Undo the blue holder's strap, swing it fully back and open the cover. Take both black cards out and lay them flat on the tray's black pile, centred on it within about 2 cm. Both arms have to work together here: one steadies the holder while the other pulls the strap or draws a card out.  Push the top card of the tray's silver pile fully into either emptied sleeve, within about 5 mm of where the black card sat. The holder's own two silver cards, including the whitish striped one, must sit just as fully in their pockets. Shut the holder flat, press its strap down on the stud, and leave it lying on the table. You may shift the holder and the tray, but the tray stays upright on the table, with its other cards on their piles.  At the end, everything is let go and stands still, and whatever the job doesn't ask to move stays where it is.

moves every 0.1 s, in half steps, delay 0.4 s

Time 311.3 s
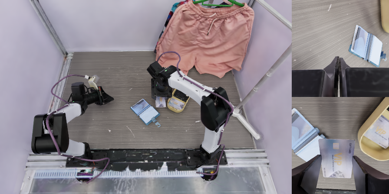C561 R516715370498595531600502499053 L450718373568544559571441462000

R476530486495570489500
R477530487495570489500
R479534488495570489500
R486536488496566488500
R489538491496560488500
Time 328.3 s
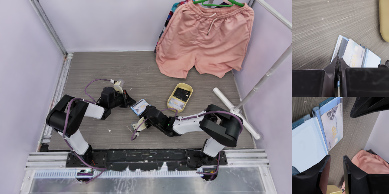C561 R498726359446556562467418546023 L480730375567544560572441462000

R489504505504498505500
R491506506504498505500
R492514504
R495518504
R493512503
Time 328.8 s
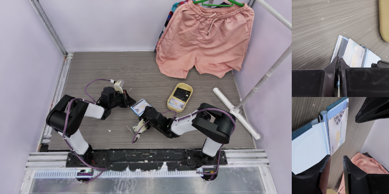C561 R497729360445555562463417541023 L480730375567544560572441462000

R495502504
R493498503
R495498504
R496498502
R498500503
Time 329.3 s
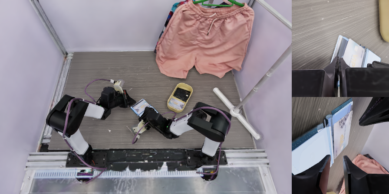C561 R496732360444555562463416541023 L480730375567544560572441462000

hold
hold
hold
hold
hold
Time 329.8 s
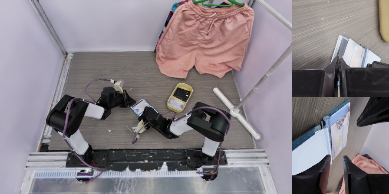C561 R496732360443554563464416540023 L480730375567544560572441462000

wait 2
R493504500 L500508500
R486508500 L503516499
R482510505 L504524501500502500500
R478502512 L507522504
R478492512 L506508506
R476490515 L507506504
